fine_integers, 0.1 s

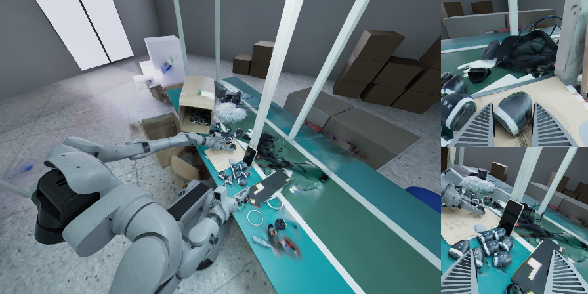R 356 -255 186, 92 1 -40, 14 -94 31, 119. L 727 -49 40, 63 -63 -45, -73 -68 -7, 64. Camera -2 -358 871, 59 33 -73, 50 -87 1
35592,-25533,18552,24451,4267,16104,11868,72711,-4921,4019,21863,-10066,13804,6416

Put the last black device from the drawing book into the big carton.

35592,-25533,18552,24451,4267,16104,11867,72747,-4975,4117,21832,-10082,13816,5864
